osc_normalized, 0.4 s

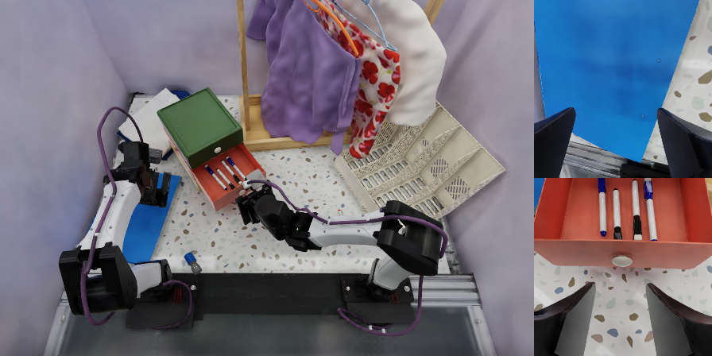R 234 68 128, 75 56 -35, 59 -81 -2, 55. L 236 380 109, 36 28 -89, 0 -95 -30, 86. Camera -167 11 968, 49 0 -87, 0 -100 0

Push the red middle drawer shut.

[-0.001, -0.001, -0.004, -0.004, -0.002, -0.011, -0.30, 0.000, 0.000, 0.000, 0.000, 0.000, 0.000, -1.00]
